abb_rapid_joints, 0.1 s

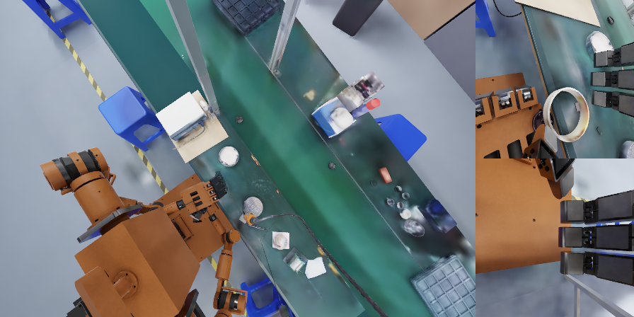R joints 108 -92 -143 -43 -47 -54 47, 111 80 -163, -16 -9 -98, -77 -61 18, 14, tips -134 -60 124, -112 -76 118, -91 -103 116, -69 -128 104. L joints -50 -87 -42 99 -41 43 -102, 232 76 33, -8 15 -99, 82 57 2, 89, tips -131 49 137, -182 149 124, -156 178 123, -130 203 111. Camera 424 53 1168, 5 8 -100, 81 -58 -1
T_ROB_R: MoveAbsJ [108.0,-91.8,-143.2,-43.4,-46.6,-54.1,46.8], vmax, fine, tool0;
T_ROB_R: g_MoveTo 13.9;
T_ROB_R: Set_thumb [-134.4,-60.1,123.6];
T_ROB_R: Set_index [-112.3,-75.9,117.5];
T_ROB_R: Set_middle [-90.8,-103.1,116.4];
T_ROB_R: Set_ring [-69.2,-127.6,103.7];
T_ROB_L: MoveAbsJ [-50.4,-87.2,-42.1,99.1,-40.9,43.2,-102.3], vmax, fine, tool0;
T_ROB_L: g_MoveTo 89.4;
T_ROB_L: Set_thumb [-131.2,49.3,136.9];
T_ROB_L: Set_index [-181.7,149.5,123.7];
T_ROB_L: Set_middle [-156.4,178.1,123.1];
T_ROB_L: Set_ring [-130.1,203.4,110.8];

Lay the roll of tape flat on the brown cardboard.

T_ROB_R: MoveAbsJ [108.0,-91.9,-143.2,-43.2,-46.6,-54.1,46.8], vmax, fine, tool0;
T_ROB_R: g_MoveTo 13.2;
T_ROB_R: Set_thumb [-134.4,-59.9,123.9];
T_ROB_R: Set_index [-112.6,-76.2,117.7];
T_ROB_R: Set_middle [-90.0,-102.4,116.1];
T_ROB_R: Set_ring [-68.8,-127.2,103.6];
T_ROB_L: MoveAbsJ [-50.3,-80.6,-43.6,106.3,-44.4,35.7,-100.9], vmax, fine, tool0;
T_ROB_L: g_MoveTo 89.3;
T_ROB_L: Set_thumb [-131.1,49.3,136.9];
T_ROB_L: Set_middle [-157.0,178.6,122.8];
T_ROB_L: Set_ring [-130.3,203.6,110.7];
